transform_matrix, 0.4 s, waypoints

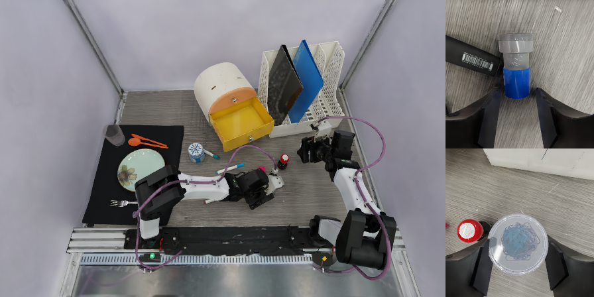R 316 -296 113, 76 31 -57, 34 -94 -5, 58. L 154 -106 19, 19 -58 -79, -94 -33 1, 43. Camera -160 8 963, 50 3 -87, 0 -100 -3
right matrix: 0.553 0.345 0.758 0.316 0.157 -0.937 0.312 -0.296 0.818 -0.053 -0.573 0.113; gripper: 0.058
left matrix: 0.267 -0.944 0.195 0.154 -0.744 -0.330 -0.581 -0.106 0.613 0.010 -0.790 0.019; gripper: 0.043

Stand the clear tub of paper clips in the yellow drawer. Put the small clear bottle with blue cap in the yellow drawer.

right gripper: 0.017
left matrix: 0.257 -0.947 0.193 0.157 -0.744 -0.322 -0.586 -0.114 0.617 0.007 -0.787 0.017; gripper: 0.044
